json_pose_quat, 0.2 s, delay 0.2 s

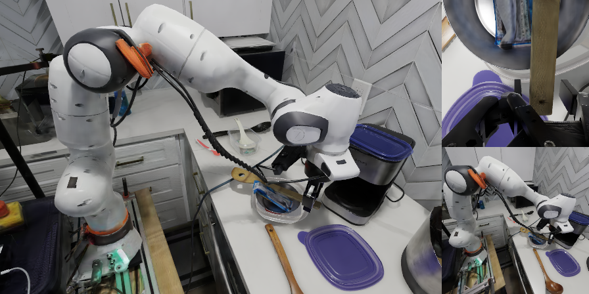R 542 -276 74, 4 2 -100, 88 48 4, 46. Camera 119 -564 582, 36 74 -57, 90 -44 -2
{"arm": {"position": [0.542, -0.276, 0.074], "rotation": [0.013, 0.512, 0.859, 0.017], "gripper": 0.046}}

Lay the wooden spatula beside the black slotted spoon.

{"arm": {"position": [0.540, -0.274, 0.077], "rotation": [0.014, 0.508, 0.861, 0.019]}}
